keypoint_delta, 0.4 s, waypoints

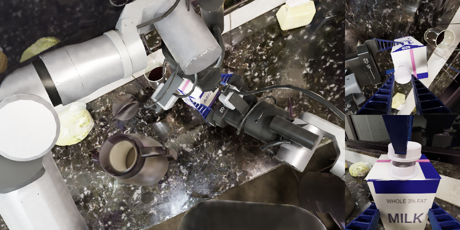R -86 850 249, -83 17 53, 54 0 84, 75. L -79 749 244, -6 100 1, -73 -5 68, 34. Camera 984, -18 96 20, 98 18 0

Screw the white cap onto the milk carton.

R500500500505500509495500492 L498514498509501494492500509
